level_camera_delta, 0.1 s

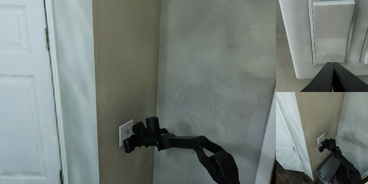R -41 475 828, -74 34 58, 62 2 78, 0. Camera 642, 1 26 97, 100 -2 0

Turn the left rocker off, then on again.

R501474498501500501500
